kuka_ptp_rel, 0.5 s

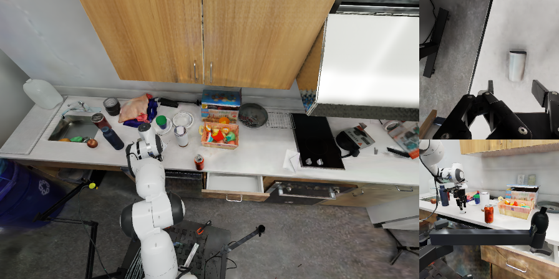R joints 26 36 12 -88 -10 122 99, 577 403 248, 1 -1 -100, 84 54 0, 60. Camera 188 -96 1340, 49 18 -85, 36 -93 1

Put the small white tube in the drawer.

PTP_REL {A1 0.51, A2 1.23, A3 -0.12, A4 0.20, A5 -0.27, A6 1.00, A7 0.55}
